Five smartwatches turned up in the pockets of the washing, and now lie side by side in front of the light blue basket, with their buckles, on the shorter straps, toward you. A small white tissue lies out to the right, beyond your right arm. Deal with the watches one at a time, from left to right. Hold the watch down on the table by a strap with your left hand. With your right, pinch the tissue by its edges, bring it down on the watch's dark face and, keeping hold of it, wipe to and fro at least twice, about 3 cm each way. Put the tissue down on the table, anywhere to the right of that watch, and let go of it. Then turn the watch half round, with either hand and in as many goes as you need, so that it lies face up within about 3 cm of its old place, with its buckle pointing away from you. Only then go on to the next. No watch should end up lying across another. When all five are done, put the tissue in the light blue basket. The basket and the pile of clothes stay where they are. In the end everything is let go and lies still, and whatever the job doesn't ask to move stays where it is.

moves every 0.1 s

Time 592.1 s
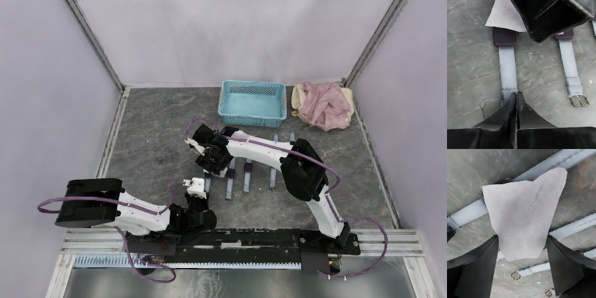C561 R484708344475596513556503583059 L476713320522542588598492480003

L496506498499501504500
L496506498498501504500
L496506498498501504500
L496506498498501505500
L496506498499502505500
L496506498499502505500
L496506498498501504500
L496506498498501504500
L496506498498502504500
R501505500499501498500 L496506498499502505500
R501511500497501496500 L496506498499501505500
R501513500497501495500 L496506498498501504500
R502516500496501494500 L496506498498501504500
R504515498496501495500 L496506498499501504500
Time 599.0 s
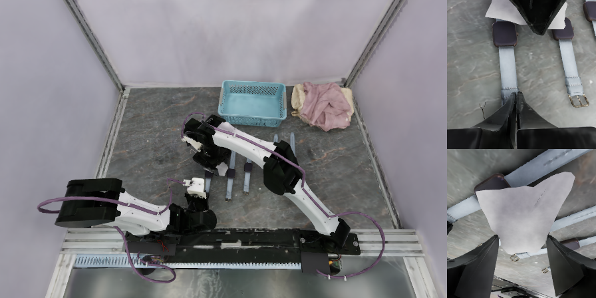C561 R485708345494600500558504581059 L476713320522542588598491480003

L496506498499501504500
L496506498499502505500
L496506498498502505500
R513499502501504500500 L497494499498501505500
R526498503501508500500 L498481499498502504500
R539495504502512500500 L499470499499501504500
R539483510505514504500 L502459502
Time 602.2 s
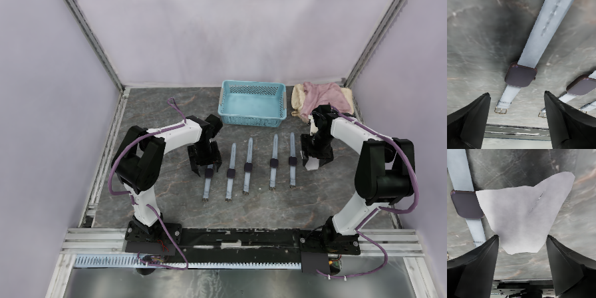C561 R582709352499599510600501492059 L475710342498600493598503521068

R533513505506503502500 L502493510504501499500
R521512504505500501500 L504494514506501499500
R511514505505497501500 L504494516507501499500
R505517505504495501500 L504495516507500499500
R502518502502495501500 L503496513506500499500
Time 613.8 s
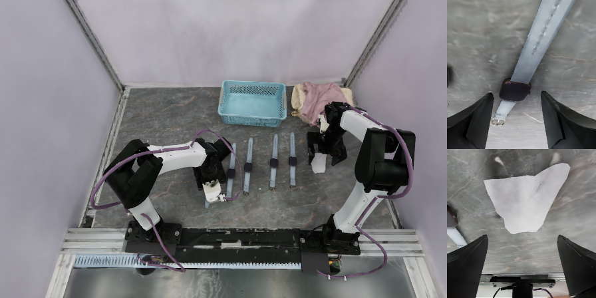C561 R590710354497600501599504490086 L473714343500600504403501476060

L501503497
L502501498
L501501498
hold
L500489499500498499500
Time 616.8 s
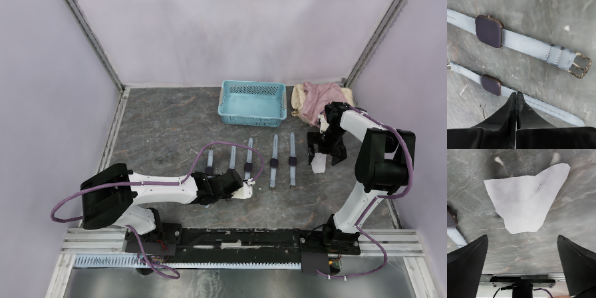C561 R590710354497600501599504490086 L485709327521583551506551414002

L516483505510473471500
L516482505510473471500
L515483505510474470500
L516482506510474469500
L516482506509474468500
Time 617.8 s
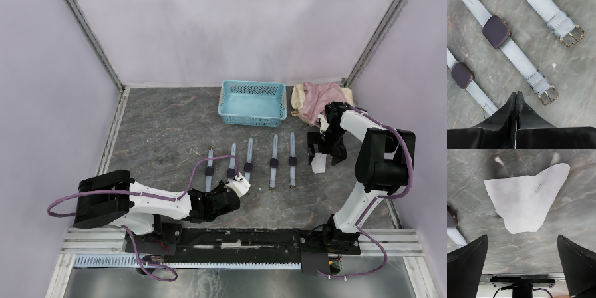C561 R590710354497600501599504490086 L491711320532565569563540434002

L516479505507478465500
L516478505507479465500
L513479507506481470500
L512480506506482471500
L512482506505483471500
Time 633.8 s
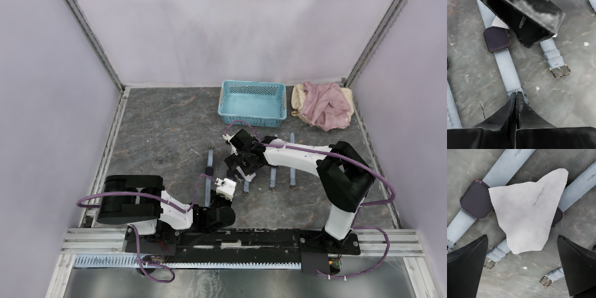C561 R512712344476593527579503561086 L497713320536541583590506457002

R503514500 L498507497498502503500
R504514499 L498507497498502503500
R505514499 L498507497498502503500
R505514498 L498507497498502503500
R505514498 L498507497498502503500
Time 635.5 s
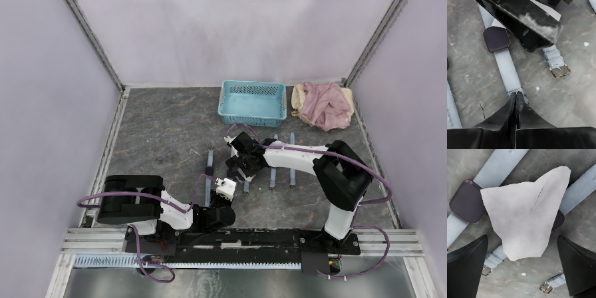C561 R514716344476594526580503560086 L497713320536541583590506457002

L498507497498502503500
R499498500 L498507497498502503500
R499498500 L498507497498502503500
R499498500501499500494 L498507496498502503500
R499498500501499500494 L498507497498502503500
R499498500501499500488 L498507497498502503500
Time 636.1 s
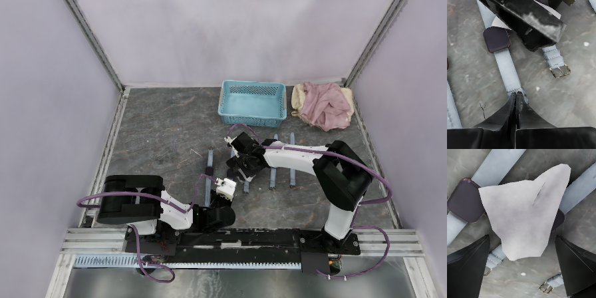C561 R514716344477594526580503560079 L497713320536541583590506457002

R499498500500499500488 L498507497498502503500
R499498500500500501488 L498507497498502503500
R499498500500500501488 L498507497498502503500
R499498500500500501488 L498507497498502503500
R499498500500500501488 L498507497498502503500
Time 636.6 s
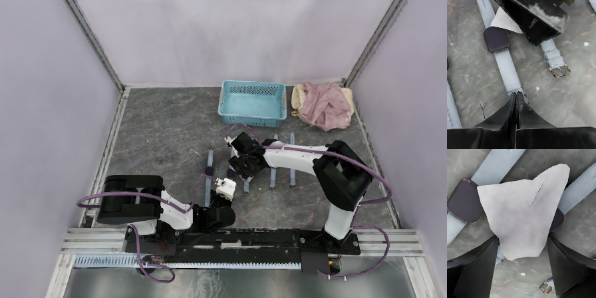C561 R514716344477594526580503560060 L497713320536541583590506457002

R499498500500500501488 L498507496498502504500
R499498500500500501488 L498507497498502504500
R499498500500500501489 L498507497498502503500
R499499500500500501504 L498507497498502503500
R499498500 L498507497498502503500
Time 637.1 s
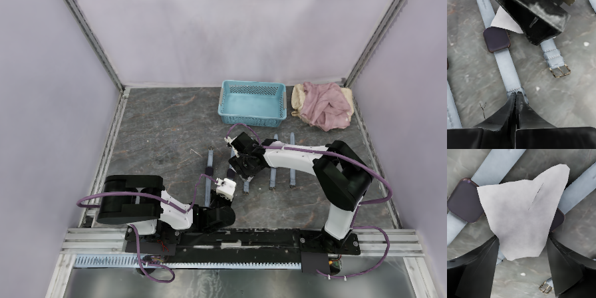C561 R514716344477594526580503560058 L497713320536541583590506457002

R499492499 L498507497498502504500
R499485499 L498507497498502503500
R499486499 L498507496498502503500
R499488499 L498507497498502503500
R499491500 L498507497498502503500
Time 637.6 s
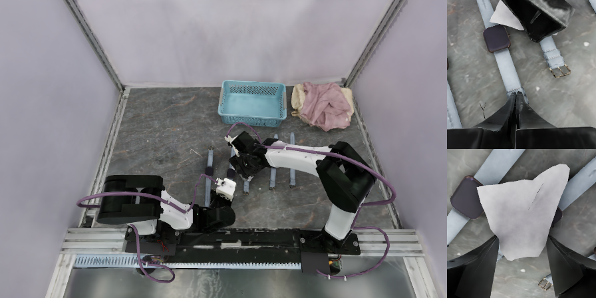C561 R514714344476593527580503561058 L497713320536541583590506457002

R499493500 L498507497498502503500
R498493500 L498507497498502503500
R498493501 L498507497498502503500
R497494502 L498507497498502503500
R498496501 L498507497498502503500
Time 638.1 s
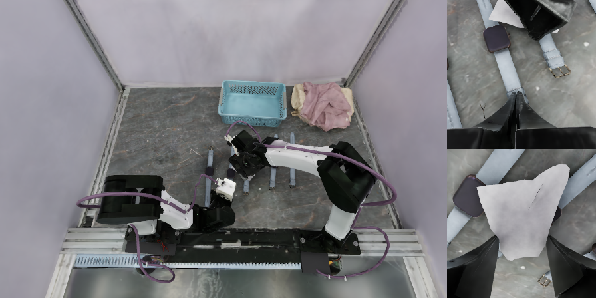C561 R514712344476593527580503561058 L497713320536541583590506457002

L498507496498502504500
L498507497498502504500
L498507497498502503500
L498507497498502503500
L498507497498502503500
R496491499499494498500 L498507497498502503500
R493481498498489497500 L498507497498502503500
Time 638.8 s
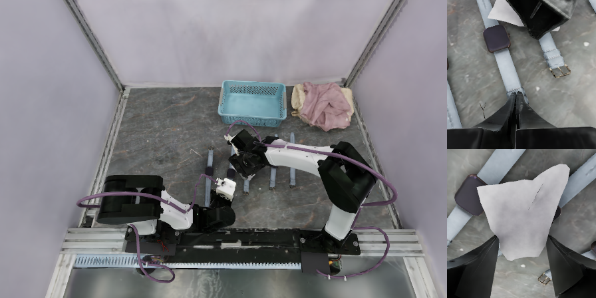C561 R513711344476594526579503561058 L497713320536541583590506457002

R490474497497484496500 L498507497498502503500
R491474494495482495500 L498507496498502503500
R497492488493485492500 L498507497498502504500
R500508485491488490500 L498507497498502503500
R504522484490492489500 L498507497498502503500
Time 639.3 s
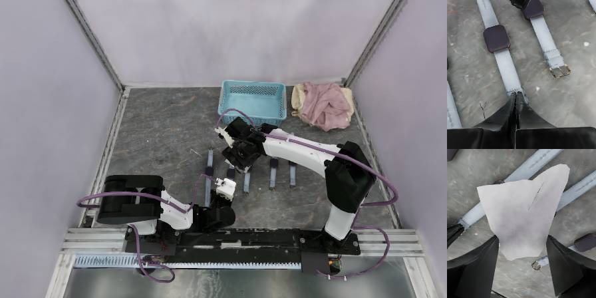C561 R508699345473594522569503572058 L497713320536541583590506457002

R505529485490494489500 L498507497498502503500
R503526488491496490500 L498507497498502503500
R500522490493496491500 L498507497498502503500
R499519492494497493500 L498507496498502503500
R501517492495497494500 L498507496498502504500
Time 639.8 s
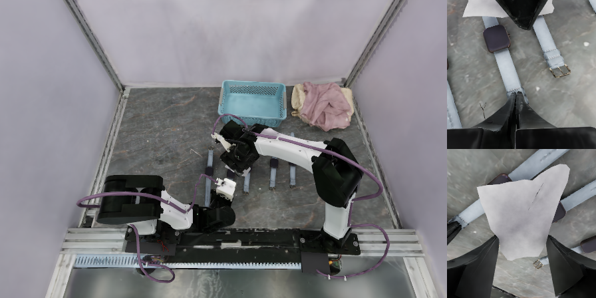C561 R508704343480597515567503574058 L497713320536541583590506457002

R503516493495498495500 L498507497498502503500
R503514494496498496500 L498507497498502503500
R502513495497498496500 L498507497498502503500
R502514495497498496500 L498507497498502503500
R502514495497498496500 L498507497498502503500
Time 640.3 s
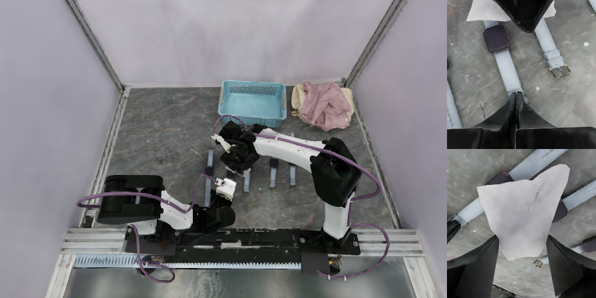C561 R508705342481597513567503574058 L497713320536541583590506457002

R502512496497498496500 L498507497498502503500
R501508497498498498500 L498507497498502503500
R500502498 L498507497498502504500
L498507497498502504500
L498507497498502503500
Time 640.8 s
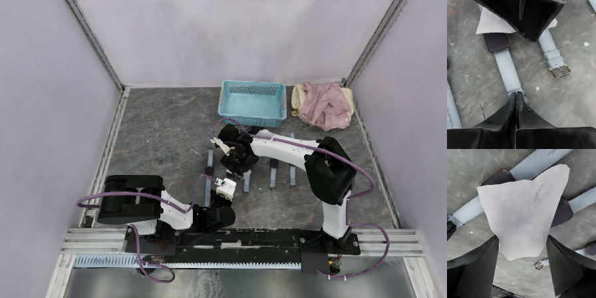C561 R509708341484598510566503575058 L497713320536541583590506457002

L498507497498502503500
L498507497498502504500
R500505501498501498500 L498507496498502503500
R500511501496501496500 L498507496498502503500
R500514501496501495500 L498507497498502503500
R502517499495501494500 L498507497498502504500
R504514497496501495500 L498507497498502504500
R503509499497501496500 L498507497498502503500
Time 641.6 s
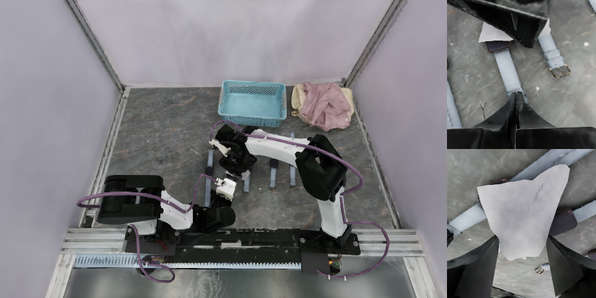C561 R508712342488599507566503575058 L497713320536541583590506457002

R502506499498501497500 L498507497498502503500
R501504500 L498507497498502503500
R502504499 L498507497498502503500
R503504499 L498507497498502503500
R503503499 L498507497498502503500
R503503499 L498507496498502503500
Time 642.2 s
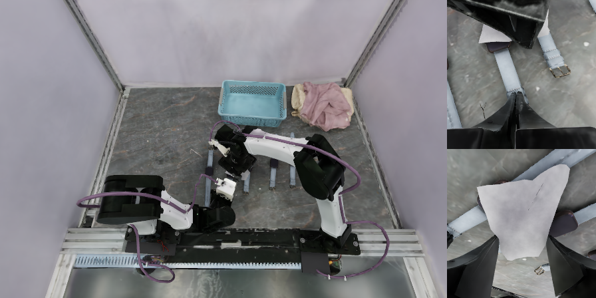C561 R508713342488599506566503575058 L497713320536541583590506457002

R498503495499499498500 L498507497498502503500
R494503491499497498500 L498507497498502503500
R489503484498495498500 L498507497498502504500
R486503478498493497500 L498507497498502503500
R487502479498493497500 L498507497498502503500
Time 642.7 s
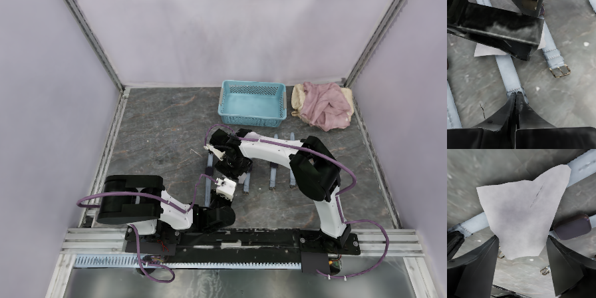C561 R504713338490599505561503579058 L497713320536541583590506457002

R491502482498495497500 L498507497498502503500
R500501494498499497500 L498507497498502503500
R508501505498503497500 L498507496498502503500
R515501514498507497500 L498507497498502504500
R519502519498508497500 L498507497498502504500
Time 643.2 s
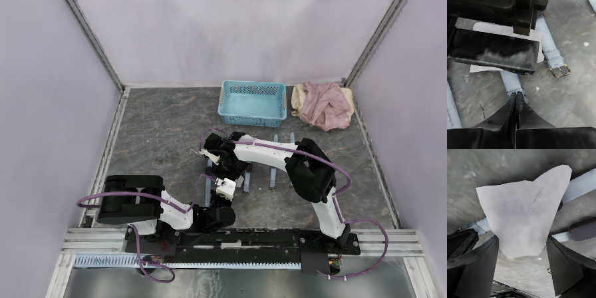C561 R502713335492600502559503581058 L497713320536541583590506457002

R521502521498509497500 L498507497498502503500
R520502519498509497500 L498507497498502503500
R511502507498504497500 L498507497498502504500
R502502496498500497500 L498507497498502503500
R495502487498496497500 L498507496498502503500
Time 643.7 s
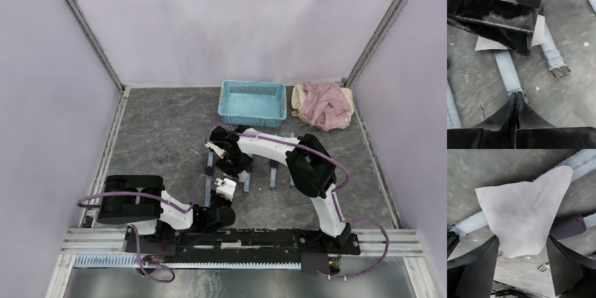C561 R506714340493600501564504577058 L497713320536541583590506457002

R490502482498495496500 L498507497498502503500
R489502479498494496500 L498507497498502503500
R491502480498494496500 L498507497498502503500
R501502493498499497500 L498507497498502503500
R509501505497503497500 L498507497498502503500
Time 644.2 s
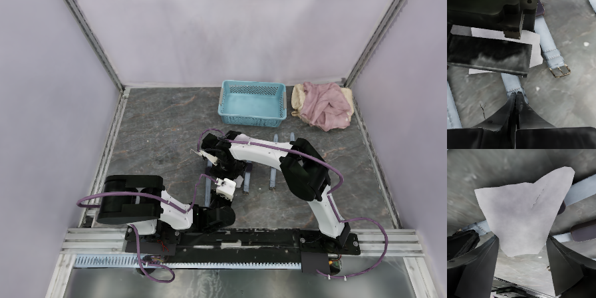C561 R501714334496600499558503582058 L497713320536541583590506457002

R516502514497507497500 L498507497498502504500
R521502520497509497500 L498507496498502503500
R523503521498510496500 L498507497498502504500
R521502518498509496500 L498507497498502503500
R511502506498504496500 L498507497498502503500
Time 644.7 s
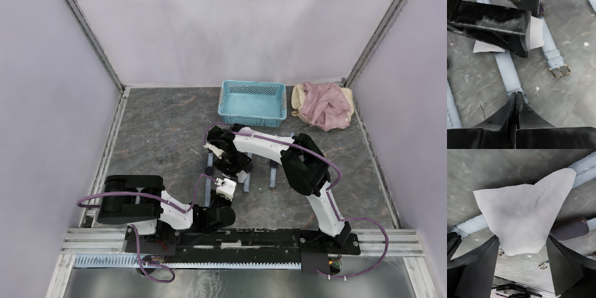C561 R505714340497600497564504577058 L497713320536541583590506457002

R503501496498500496500 L498507497498502504500
R496501487498496496500 L498507497498502503500
R492502482498495496500 L498507497498502503500
R490502479498494496500 L498507497498502503500
R492502480498494496500 L498507497498502504500
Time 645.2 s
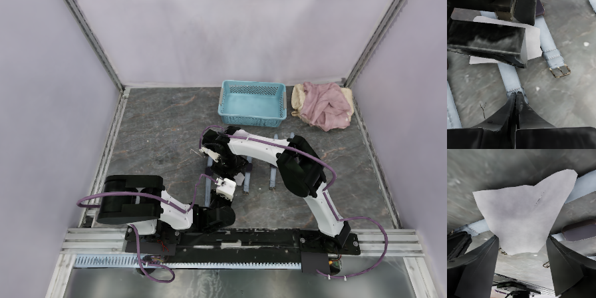C561 R502714336500600496560504580058 L497713320536541583590506457002

R501502493498499496500 L498507497498502503500
R510501504498503496500 L498507496498502503500
R517501514498507496500 L498507497498502504500
R521502519497509496500 L498507497498502504500
R523502521497510496500 L498507497498502503500
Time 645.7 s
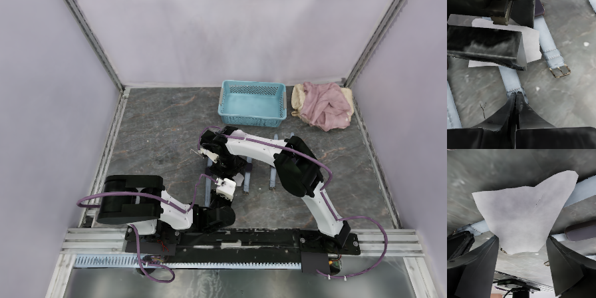C561 R503715337502600494561504579058 L497713320536541583590506457002

R522502518497509496500 L498507497498502503500
R520487512498507496500 L498507497498502503500
R518473509498506497500 L498507497498502504500
R514474507499505497500 L498507497498502503500
R512481504499504498500 L498507497498502503500
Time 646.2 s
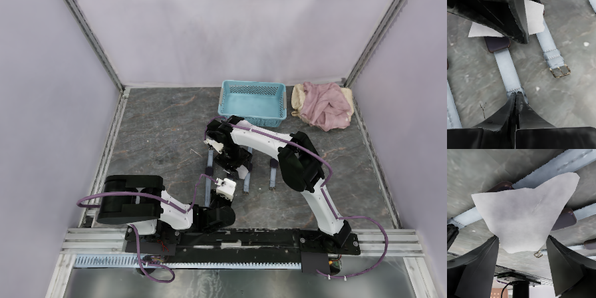C561 R507710343503600492566504575058 L497713320536541583590506457002

R512490500499503497500 L498507497498502503500
R510493499499502498500 L498507497498502503500
R508494500 L498507496498502503500
R507494501 L498507497498502504500
R506494502 L498507497498502503500
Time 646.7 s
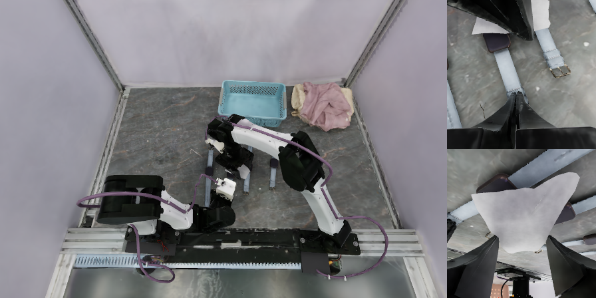C561 R508710342505599490566504575058 L497713320536541583590506457002

R505495502 L498507497498502503500
R503495501 L498507497498502503500
R501495500 L498507497498502504500
R500496500 L498507497498502504500
R500497500 L498507496498502504500
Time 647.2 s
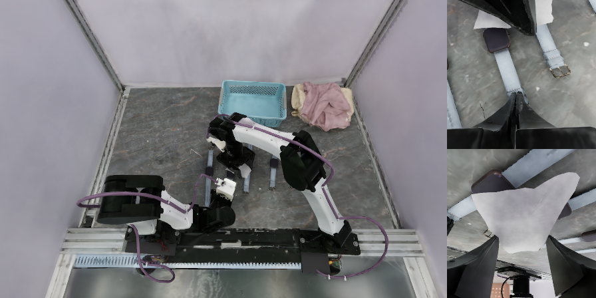C561 R509708343504599491567504574058 L497713320536541583590506457002

R501499499 L498507497498502503500
L498507497498502503500
R501502499 L498507497498502503500
L498507497498502503500
L498507497498502504500
L498507497498502504500
L498507496498502503500
L498507497498502503500
L498507497498502504500
L498507497498502504500
R514499502501505500500 L498494498498502504500
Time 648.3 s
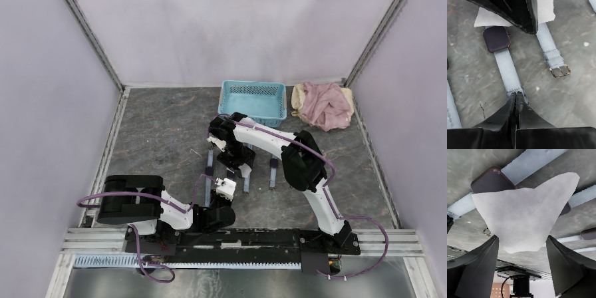C561 R510708343505599491568504574058 L497713320536541583590506457002

R528497504502510500500 L499482498498502503500
R540495507504515500500 L500469499498502503500
R541490515507518503500 L500459501
R539491518508518504500 L505461504501499497500
R537495516508517504500 L505471506502498496500
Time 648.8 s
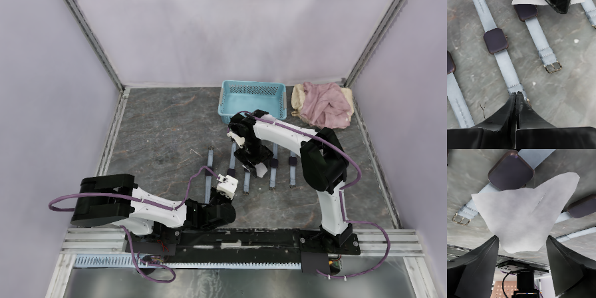C561 R527706343505600491580501560058 L496707318538548579588509452002

R537500515507517503500 L502483506503497498500
R538502514506517502500 L502485507503497497500
R538503515506517503500 L506483513496495495500
R539503515507516503500 L508483519488493493500
R540502515507516503500 L509484523482491493500
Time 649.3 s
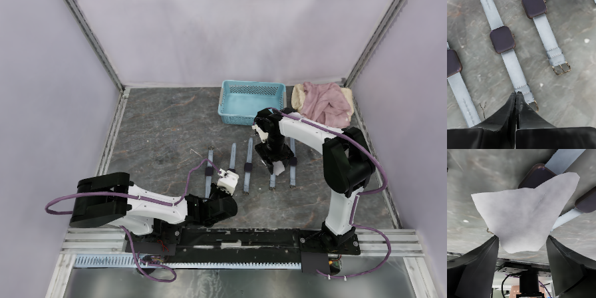C561 R545706346502600495591500540058 L495706322533555577589509456002

R540502515507516503500 L509488520478492494500
R540502516507516503500 L507493515476493496500
R540503515506516502500 L506497513475493497500
R540503514506515502500 L505502511474492499540
R541503514506515502500 L504504511474492500540
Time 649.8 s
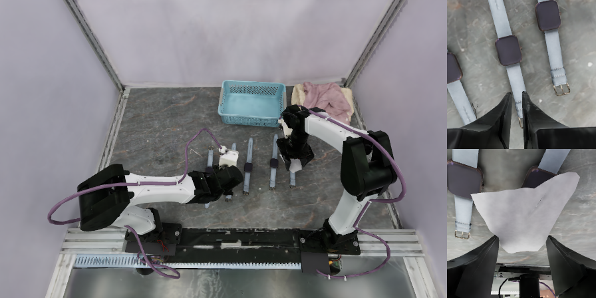C561 R563706349500600499598500519058 L497705329525576561594497466027

R542503513506515502500 L504502511474491501540
R543503514506515502500 L504500512475491501528
R542505513506514502500 L504499512475490501523
R542507513505513503500 L503500512476489502511
R539513512505510503500 L502501512476489503500
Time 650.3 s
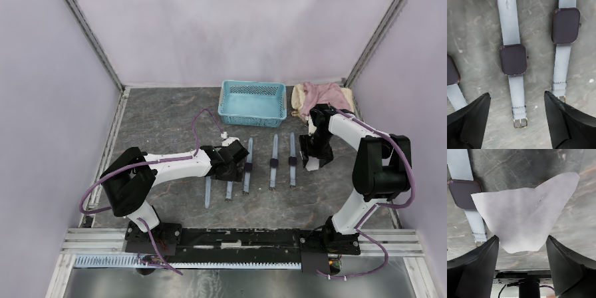C561 R581708351500600502600501494058 L498707336514593535598493481068

R536518513505507503500 L502500511477489504500
R523517511504502502500 L501498507484492502500
R513519511503499502500 L499498507484491503500
R506522510502497502500 L499498507483490505500
R503523507500496502500 L501498514481488507500
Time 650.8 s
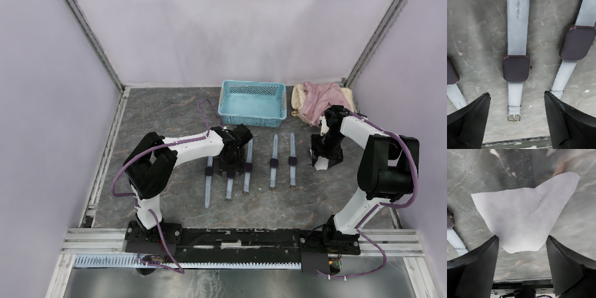C561 R590711352500600506599501487058 L499708340505599512600496494068

R500522505499496503500 L500499516480487508500
R500517506500497503500 L496498507485490506500
R500514506501498502500 L494496500491494504500
R500512504500498502500 L494494495496497502500
R500511504500498502500 L498492498
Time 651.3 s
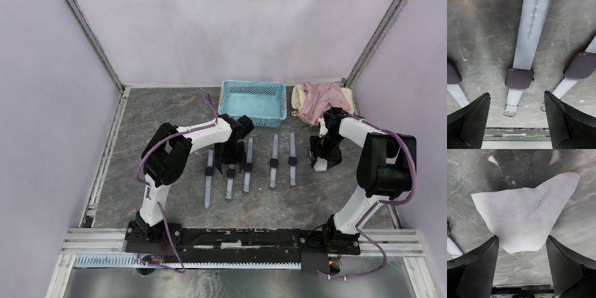C561 R590714353500600507599501488058 L498710343497600496600503502068

R500510503500498502500 L501493502
R500510503500498502500 L502493504
R499509502499498502529 L502493505503498499500
R499506502499498502529 L502494504
R499502502500499501522 L502495503
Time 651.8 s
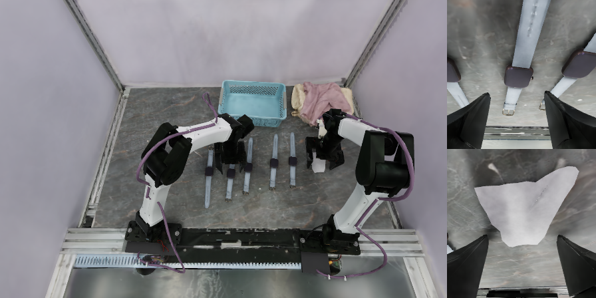C561 R590717353498600505599503490085 L499709343498600496600502504068

R500499502 L501495503
R500498502 L501496503
R500498502 L501496502
R500498501 L500496502
R500493501 L500496502
R500488501 L500497501
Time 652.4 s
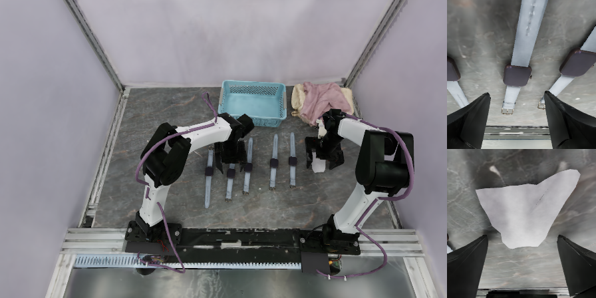C561 R590717353497600506599503490086 L499708344499600497600502505068

R500488501
R500485503500500500500
R500483504499500500500
R500481505497500500500
R499482504496500500500
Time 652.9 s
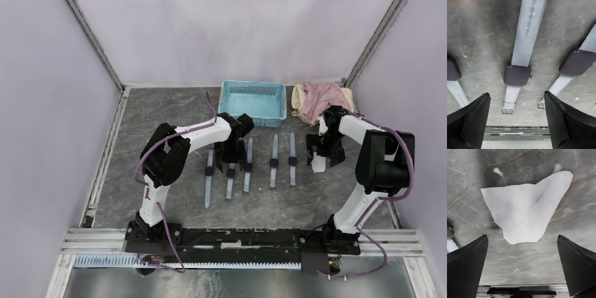C561 R590713356497600506600503491086 L499708344498600498600502505068

R499485500494500500500
R498491496493500501500
R498495494494500501500
R498497494495500500500
R498497495496500500500
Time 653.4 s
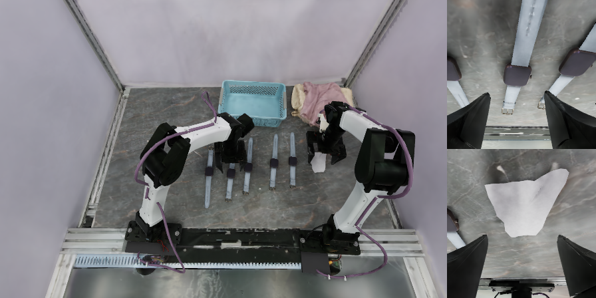C561 R590711356497600503600503491086 L499708344498600498600502505068

R499497497
R499498498
R499498499
R499498499
R499499498
